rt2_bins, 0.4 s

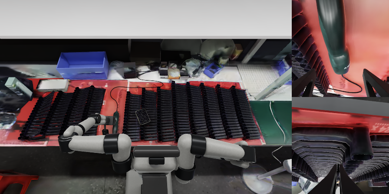R 212 -241 77, 55 6 -83, -13 99 -1, 4. L 339 320 100, 31 -20 -93, 7 98 -19, 67. Camera -124 41 1289, 50 1 -86, 2 -100 1

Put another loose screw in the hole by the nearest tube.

0 127 128 115 133 135 131 255 128 128 128 128 128 128 61
